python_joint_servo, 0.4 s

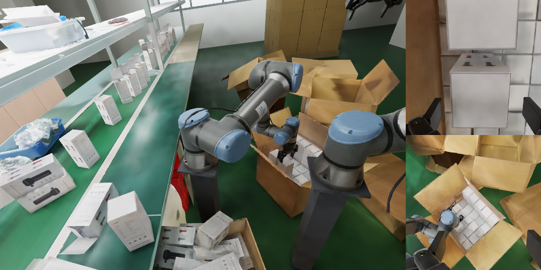R joints -73 -53 -111 -77 82 15, 367 -312 1174, 50 1 -87, -1 -100 -2, 87. L joints -118 -169 -86 -15 90 -70, 480 -157 341, -1 0 -100, 66 -75 0, 87. Camera -565 2 1326, 75 30 -59, 27 -95 -13
right.servo_j([-1.271, -0.920, -1.940, -1.348, 1.435, 0.267])
right.gripper.move(0.087)
left.servo_j([-2.054, -2.957, -1.500, -0.262, 1.574, -1.218])
left.gripper.move(0.087)

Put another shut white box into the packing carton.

left.servo_j([-2.034, -2.926, -1.521, -0.272, 1.573, -1.202])
